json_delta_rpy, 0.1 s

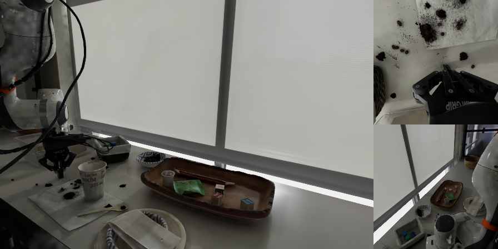R 401 359 13, 1 0 -100, -97 23 -1, 6. Camera -5 -461 419, 84 49 -23, 51 -86 3

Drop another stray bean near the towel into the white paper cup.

{"arm": {"position": {"x": 0.3, "y": -0.2, "z": -0.1}, "grip": 0.00}}
